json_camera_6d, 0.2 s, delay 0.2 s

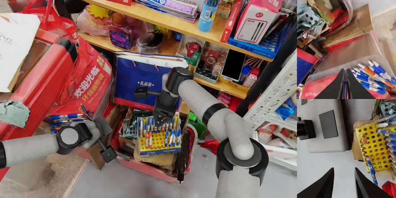R 35 78 872, -28 78 56, 15 -54 83, 29. L -183 124 919, -5 19 98, -82 54 -15, 5. Camera 970, 2 -49 -87
{"right": {"position": [0.035, 0.078, 0.872], "rotation": [-0.949, -0.314, -0.038, 0.146, -0.541, 0.828], "gripper": 0.029}, "left": {"position": [-0.183, 0.124, 0.919], "rotation": [0.563, 0.816, -0.130, -0.825, 0.545, -0.151], "gripper": 0.005}}

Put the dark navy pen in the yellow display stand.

{"right": {"position": [0.008, 0.059, 0.815], "rotation": [-0.823, -0.566, 0.043, 0.317, -0.395, 0.863], "gripper": 0.030}, "left": {"position": [-0.156, 0.144, 0.903], "rotation": [0.112, 0.994, 0.014, -0.981, 0.109, 0.163], "gripper": 0.000}}
